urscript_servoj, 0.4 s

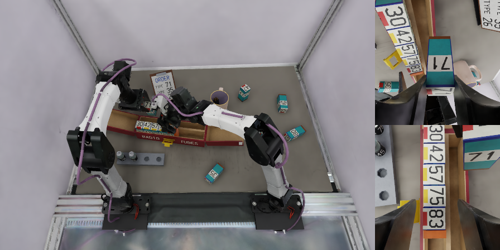R joints 49 119 94 -16 -24 -21, 321 149 129, 14 79 -59, 99 -17 0, 62. L joints -4 100 96 -71 7 -85, 372 221 192, 24 -14 -96, 95 -16 26, 36. Camera -157 10 965, 49 4 -87, 0 -100 -5
servoj([0.8611, 2.0707, 1.6484, -0.2814, -0.4123, -0.3653]) # right
rq_move(84) # right
servoj([-0.0723, 1.7536, 1.6825, -1.2373, 0.1228, -1.4868]) # left
rq_move(156) # left

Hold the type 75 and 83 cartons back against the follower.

servoj([0.8767, 2.1418, 1.5951, -0.1592, -0.4025, -0.3546]) # right
rq_move(83) # right
rq_move(189) # left
